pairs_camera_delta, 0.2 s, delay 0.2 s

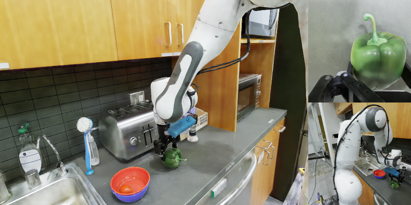R 68 235 747, 13 94 30, -72 30 -63, 74. Camera 470, -8 -96 -26

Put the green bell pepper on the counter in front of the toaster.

position x=+2 y=-1 z=+4 rotation rx=+0.9 ry=+0.1 rz=-0.7 grip=-40
